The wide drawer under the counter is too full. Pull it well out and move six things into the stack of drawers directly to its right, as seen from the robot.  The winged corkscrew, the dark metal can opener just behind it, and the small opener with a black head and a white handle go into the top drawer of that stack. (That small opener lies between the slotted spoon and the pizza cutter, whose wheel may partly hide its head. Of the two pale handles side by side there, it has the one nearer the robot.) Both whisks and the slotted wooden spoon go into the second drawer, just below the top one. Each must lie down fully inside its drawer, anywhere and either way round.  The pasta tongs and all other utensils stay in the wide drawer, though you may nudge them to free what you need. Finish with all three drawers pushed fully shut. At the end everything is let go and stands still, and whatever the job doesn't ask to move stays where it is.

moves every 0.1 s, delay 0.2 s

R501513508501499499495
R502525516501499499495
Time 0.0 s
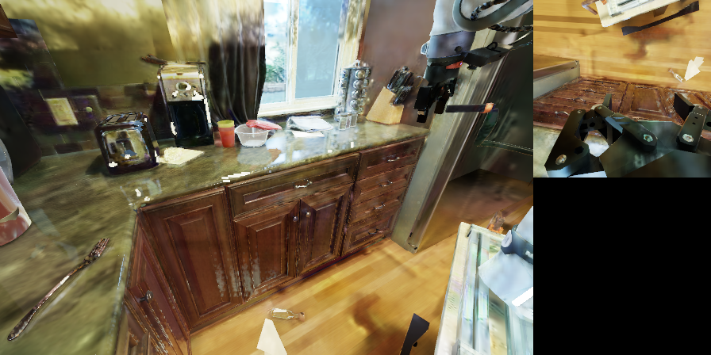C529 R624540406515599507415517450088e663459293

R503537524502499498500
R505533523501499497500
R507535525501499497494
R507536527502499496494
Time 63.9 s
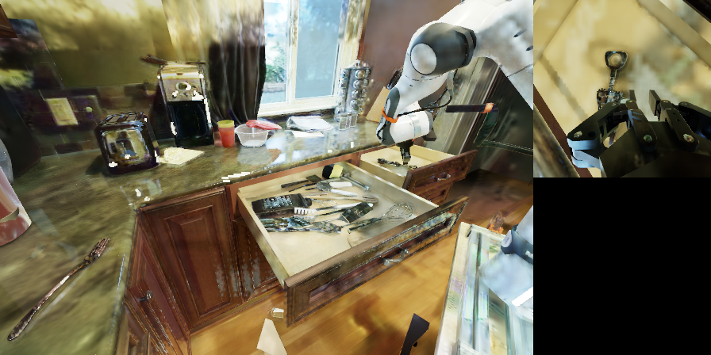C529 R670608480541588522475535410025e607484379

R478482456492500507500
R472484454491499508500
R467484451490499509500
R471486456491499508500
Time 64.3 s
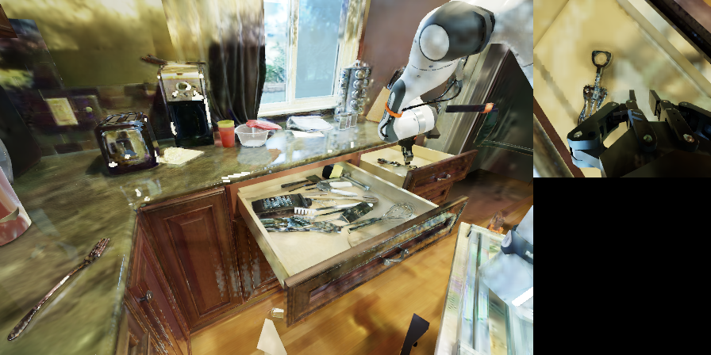C529 R666604471539590518476529407025e606478373

R473487458491499508500
R478489461492499508500
R482490464492499507500
R485491467493499506500
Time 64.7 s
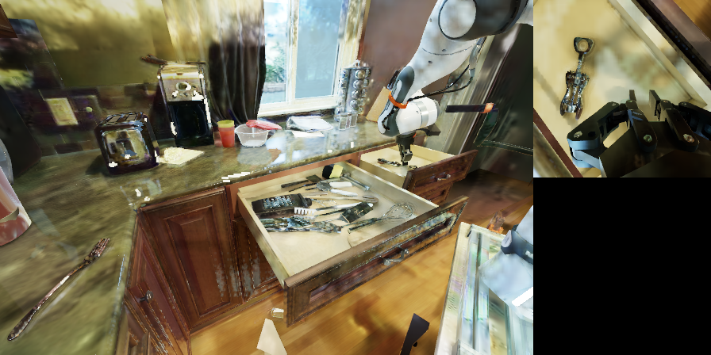C529 R657601463533593513477521405025e609471366

R487491471493499505500
R489492473494499504500
R491493476494499503500
R493494477495500503500
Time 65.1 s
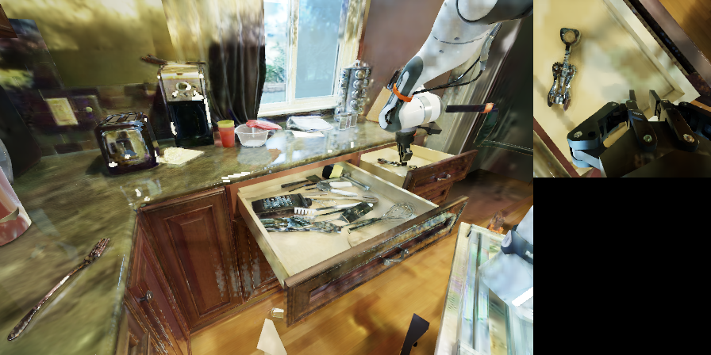C529 R652600458528595510478516404025e612467362

R494495477495500503500
R494495477495500503500
R496495479495500502500
R497495481496500502500
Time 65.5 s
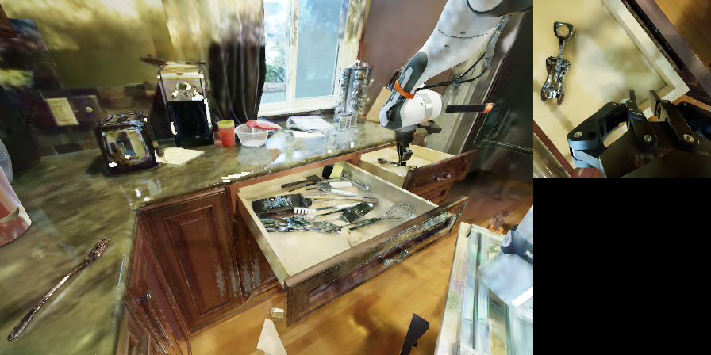C529 R649599456526596508478514403025e614465360

R499496483497500501500
R501497484497501501500
R501497485497501501500
R501497486497501501500
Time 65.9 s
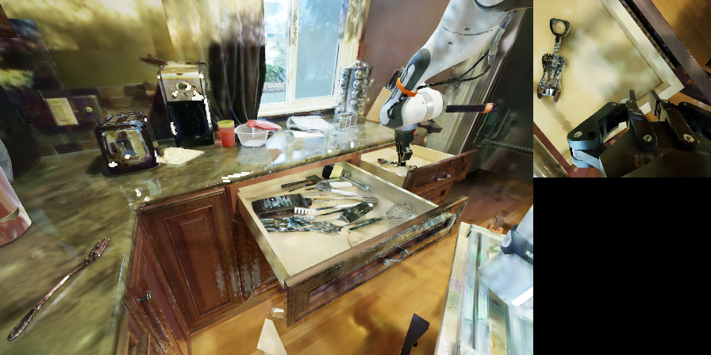C529 R648598454525597507479513403025e615464358

R500497488
R499498492
R499499495
hold
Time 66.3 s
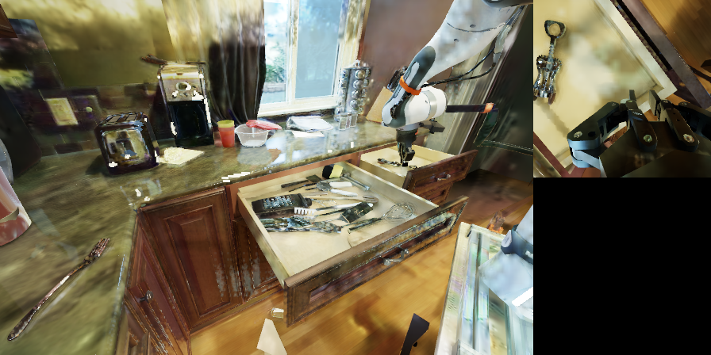C529 R649598451524597505479510403025e617462357

hold
hold
R501501502
R501501502
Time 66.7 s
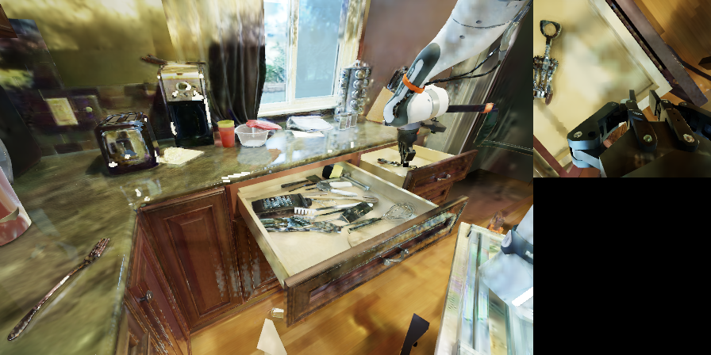C529 R648597450523597504478510403025e618461356

R501501502
R501501502
R501501502
R501501502
R501501502
R487499506e491504501
R445495516e478508498
R380490522500499502500e458515492
R391492519e461514493
R340492507499498502500e444522486
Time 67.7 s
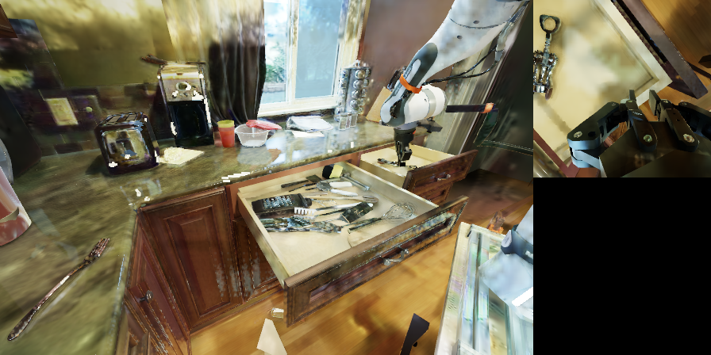C529 R637596452523597504478509403025e614462355

R389498501e456520491
R336498476496498503500e444526480
R382500479497499502500e458521485
R330499441494496504500e449528472
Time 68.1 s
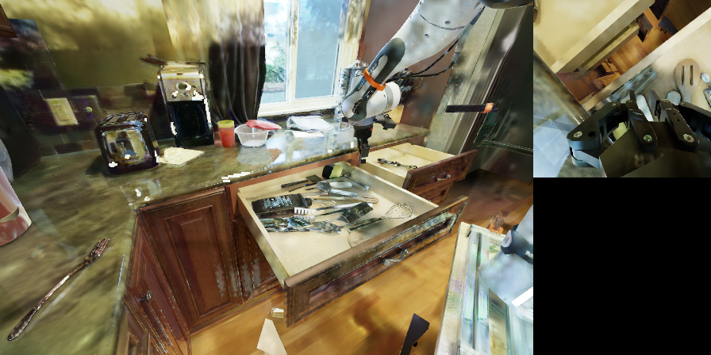C529 R593594451520598504481508402025e602466350

R379501453495498502500e462522479
R342501410492496503500e455528466
R391503434493497502500e467523476
R373503399491495502500e464527467
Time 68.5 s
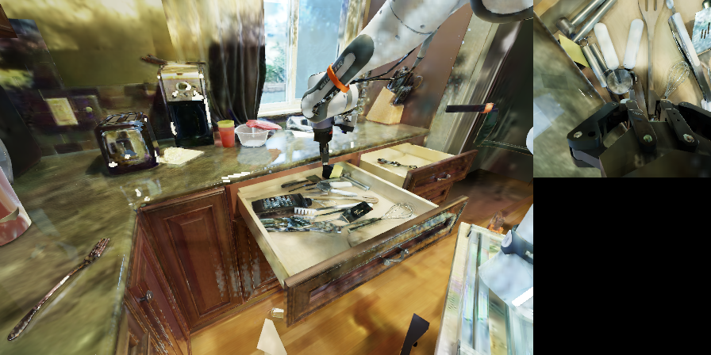C529 R549593433517599499485502401025e591471341

R416504429493497501500e474521478
R413503411492496500500e475523474
R432503424493497500500e480520479
R453502449494498501500e486515488
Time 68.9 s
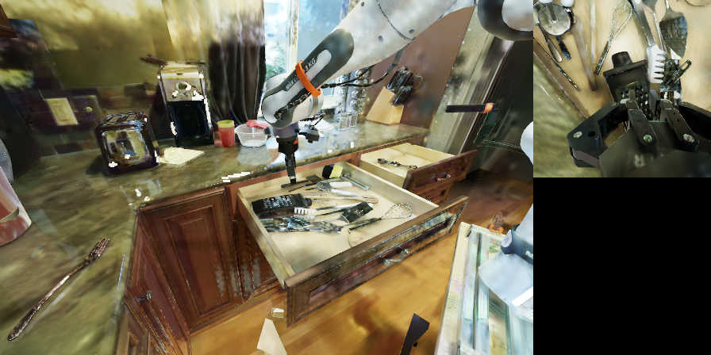C529 R517593404517598493491495401025e583477332

R474501477496500501500
R489501497497501501500
R495500504497502502500
R495499504497502502500
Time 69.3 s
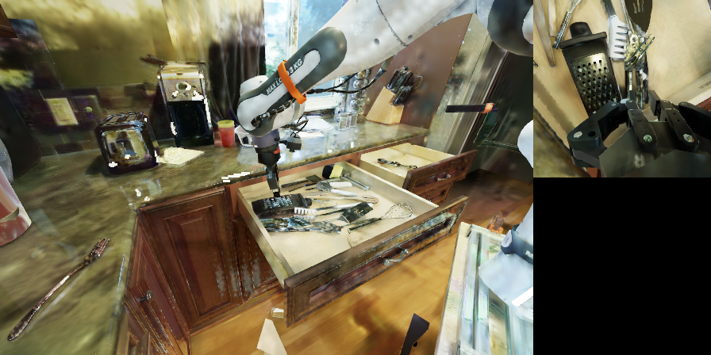C529 R506594391519598491493492401025e580480327

R494499502497501502500
R494499501498500502500
R495501500
R497502499
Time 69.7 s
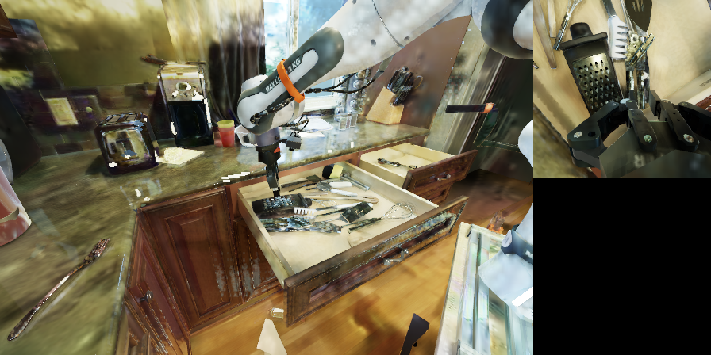C529 R506593392517598489491491401025e579480328

R499502498
hold
hold
hold
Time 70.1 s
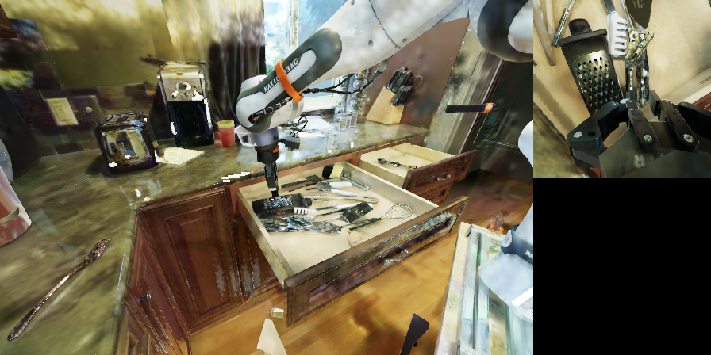C529 R505594392517598489492490401025e579481328

hold
R503514498500500500522
R507528495500500500522
R508534494500499500518
